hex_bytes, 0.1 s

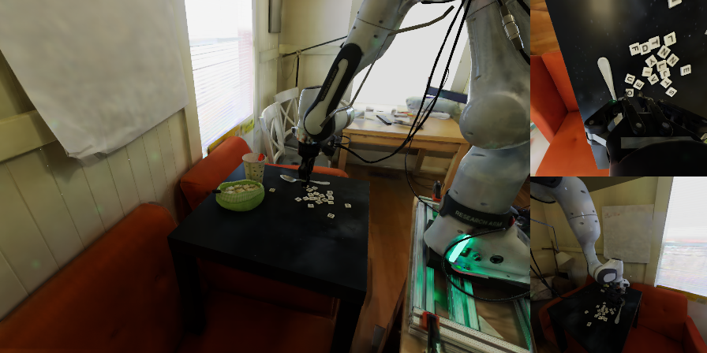R 156 494 873, 1 100 0, -41 0 -91, 28. Camera 518, 0 47 88, 100 0 0

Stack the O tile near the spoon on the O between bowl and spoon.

7FF7FE808800800800AF5
